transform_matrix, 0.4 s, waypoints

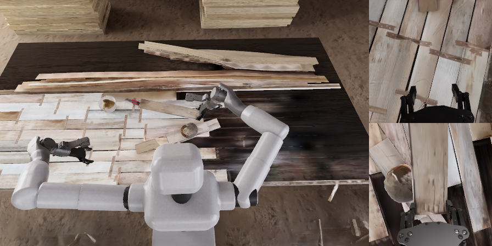R 529 -105 143, 16 36 -92, 97 -21 9, 61. L 289 514 107, 16 -47 -87, -95 -31 0, 71. Camera -151 -12 1224, 50 -1 -87, -2 -100 0
right matrix: 0.158 0.974 0.160 0.529 0.908 -0.207 0.363 -0.105 0.387 0.088 -0.918 0.143; gripper: 0.061
left matrix: 0.269 -0.950 0.157 0.289 -0.825 -0.311 -0.471 0.514 0.497 -0.003 -0.868 0.107; gripper: 0.071

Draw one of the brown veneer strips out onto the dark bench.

right matrix: 0.553 0.759 0.345 0.530 0.724 -0.642 0.251 -0.304 0.412 0.111 -0.905 0.122; gripper: 0.035
left gripper: 0.072
